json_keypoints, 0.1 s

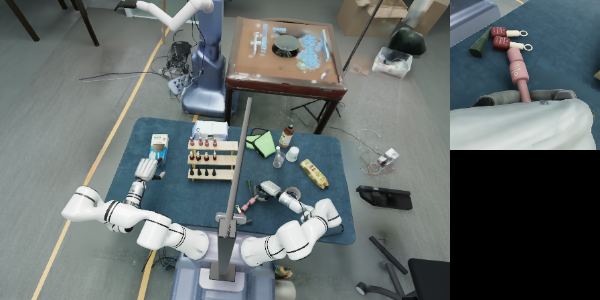R 337 -158 40, -34 65 -68, 81 57 14, 13, tips -2 103 115, -12 121 140, -19 82 91, -37 86 78, -52 84 64. L 323 333 304, 46 -39 -79, 89 23 40, 27, tips -30 93 118, -27 116 153, -7 83 92, 3 93 75, 22 92 73. Camera -185 -1 1327, 54 4 -84, 10 -99 2
{"right": {"points": [377.9, -235.4, 121.7, 323.5, -167.1, 37.7, 350.3, -148.1, 42.4], "thumb": [-1.7, 103.2, 115.2], "index": [-12.0, 120.7, 139.9], "middle": [-18.7, 81.8, 90.6], "ring": [-37.4, 86.1, 78.0], "little": [-51.5, 83.7, 64.0]}, "left": {"points": [268.1, 380.3, 399.0, 344.3, 338.4, 313.0, 302.7, 327.7, 294.2], "thumb": [-30.4, 92.9, 117.7], "index": [-26.9, 116.4, 153.3], "middle": [-7.3, 82.5, 92.4], "ring": [2.7, 92.8, 75.0], "little": [21.6, 92.4, 72.7]}}

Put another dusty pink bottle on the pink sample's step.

{"right": {"points": [400.3, -197.2, 171.8, 364.2, -131.4, 77.6, 380.3, -120.2, 81.4], "thumb": [-1.7, 103.1, 115.3]}, "left": {"points": [268.2, 380.3, 399.1, 346.3, 338.8, 314.1, 300.7, 327.1, 293.4], "thumb": [-30.4, 93.1, 117.3], "index": [-26.7, 115.9, 153.1]}}
